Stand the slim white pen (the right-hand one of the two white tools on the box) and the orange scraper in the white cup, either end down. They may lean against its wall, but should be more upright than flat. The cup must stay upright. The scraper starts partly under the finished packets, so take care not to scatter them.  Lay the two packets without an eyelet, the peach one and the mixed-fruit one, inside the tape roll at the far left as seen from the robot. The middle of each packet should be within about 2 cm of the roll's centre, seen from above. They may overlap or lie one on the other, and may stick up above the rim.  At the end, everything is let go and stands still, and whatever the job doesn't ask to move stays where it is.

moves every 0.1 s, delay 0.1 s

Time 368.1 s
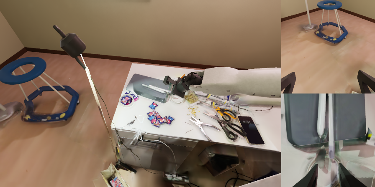C548 R549653392476585547539464585030e650570316 L411650260440536572577502563089e517639141 E460548

R499498501
R500498501
hold
hold
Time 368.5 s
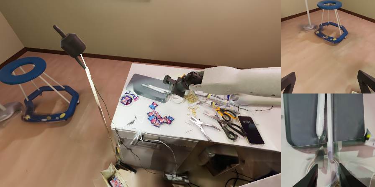C548 R549652393476585548539463585030e650570316 L411650260440536572577502563089e517639141 E460548

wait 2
R500504501501500500500
R500506503502499499500
R499509505504499498500e496507501
R497509508506499498500e495511501
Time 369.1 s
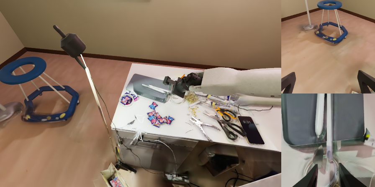C548 R549655393477584549537461584030e650570316 L411650260440536572577502563089e517639141 E460548

R495506511505499499500
R494505513504500501500
R494506512
R494509510
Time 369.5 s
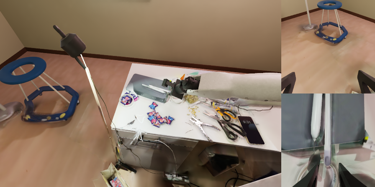C548 R549658396479581554535455582030e648575316 L411650260440536572577502563089e517639141 E460548

R494510506
R495506506e494505504
R496502505e496498506
R497499505
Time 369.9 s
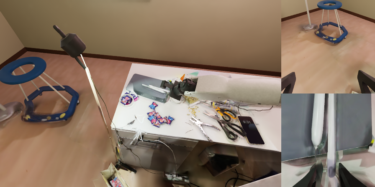C548 R548663398478581554536455582030e646581315 L411650260440536572577502563089e517639141 E460548

R498494507
R498495505
R499498502500500500494
R499498502500500500494
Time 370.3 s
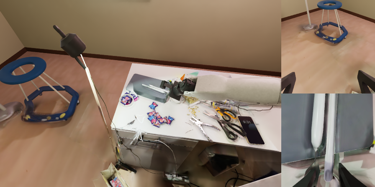C548 R547664398478582554536456582029e645580316 L411650260440536572577502563089e517639141 E460548

R500498502500500500488
R500499501500500500488
R500500500500500500489
R500500500500500500493
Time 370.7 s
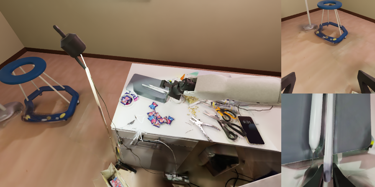C548 R547663399478581554536455582013e645580316 L411650260440536572577502563089e517639141 E460548

hold
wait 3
R500498500
R500496500
R500491500
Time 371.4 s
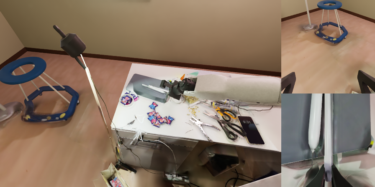C548 R547663399478581554536455582009e645580317 L411650260440536572577502563089e517639141 E460548

R500488500
R500478500e504474508
R502472498499499499500e505464510
R502472501497494498500
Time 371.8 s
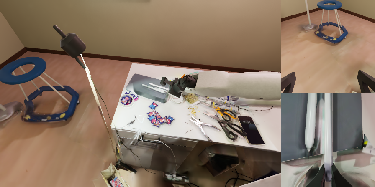C548 R547658398478582553536457583009e646574318 L411650260440536572577502563089e517639141 E460548

R501476505496491497500
R503487503492489496500
R505492503490487496500
R504492503490486496500
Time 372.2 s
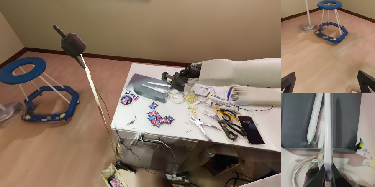C548 R547650398475588541522464591009e647564321 L411650260440536572577502563089e517639141 E460548

R502490505490486496500
R501489506490486497500
R500489506490487498500
R499492503490486497500
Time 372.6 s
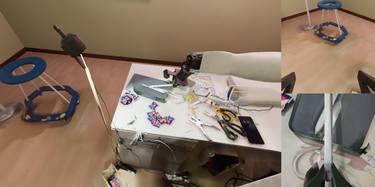C548 R550647399474595520500479598009e645564323 L411650260440536572577502563089e517639141 E460548

R498494502489486497500
R497492503490486498500
R497490505492486498500
R500490505496485496500
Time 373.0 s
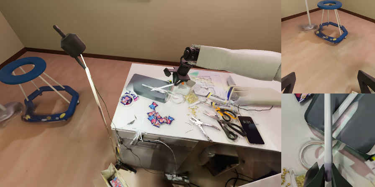C548 R552645398479598499478496598009e641570326 L411650260440536572577502563089e517639141 E460548

R501491505500484495500
R503492504503483494500
R504492503504483494500
R505492502504482494500
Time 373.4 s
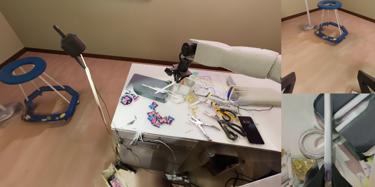C548 R554642400488599495456499590009e637572328 L411650260440536572577502563089e517639141 E460548

R505492502504482494500
R506491502505483494500
R507490502505484493500
R511486503507485492500
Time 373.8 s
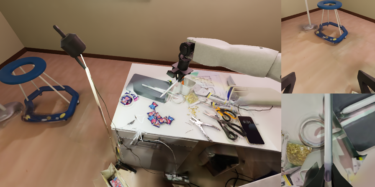C548 R557639401498600500435499576009e637570328 L411650260440536572577502563089e517639141 E460548

R512484505510486492500
R514482504511487491500
R514481504512487491500
R514482504512487491500
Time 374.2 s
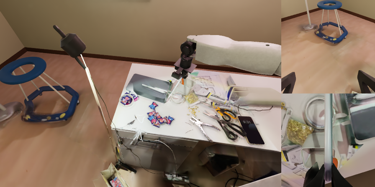C548 R562633403510598514422499562009e640565328 L411650260440536572577502563089e517639141 E460548

R515482503511487491500
R516482503512488491500
R518483503513489491500
R520482503514490492500
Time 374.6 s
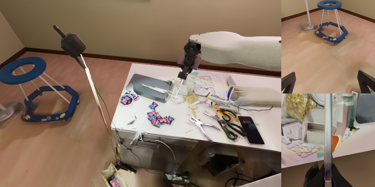C548 R566625406516593532413498549009e644557326 L411650260440536572577502563089e517639141 E460548

R521480504515492493500
R523479504516493492500
R522479504516492492500
R521481503515494493500
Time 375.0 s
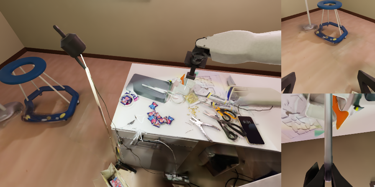C548 R574617408520582554407498537009e650543321 L411650260440536572577502563089e517639141 E460548

R522481504516496494500
R521482505517500496500
R522484503517502497500
R515495502512502498500
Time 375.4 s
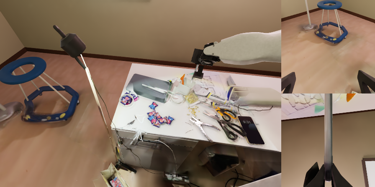C548 R581608411522564573405497531009e653531316 L411650260440536572577502563089e517639141 E460548

R509505499506501499500
R505508500504501500500
R505509500504501500500
R504510499505501500500
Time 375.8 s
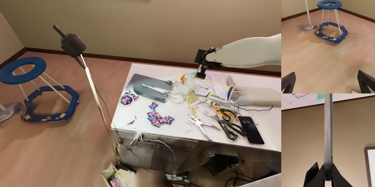C548 R587607412525553581406494533009e653528315 L411650260440536572577502563089e517639141 E460548

R503508499503501500500
R501507498
R500504499
R500503499
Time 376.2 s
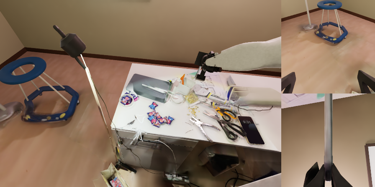C548 R588608412526549583406493534009e653529316 L411650260440536572577502563089e517639141 E460548

R500503499
R500503499
R500503499
R500502499
hold
